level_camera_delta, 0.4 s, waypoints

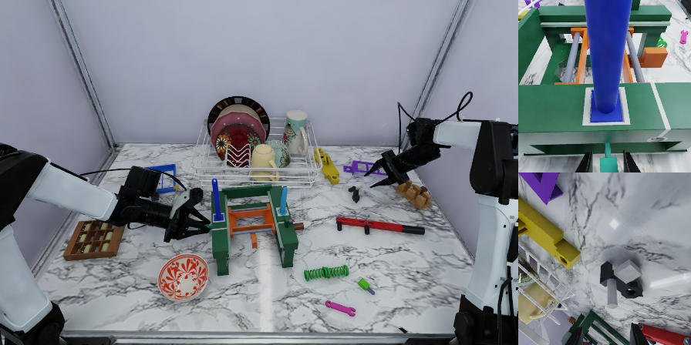R 356 571 656, -60 77 22, 43 54 -72, 34. L -132 573 466, 88 46 10, 12 -3 -99, 24. Camera 652, 1 64 77, 100 -2 0

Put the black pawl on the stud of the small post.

R485530505497500499501 L500500500500500500499
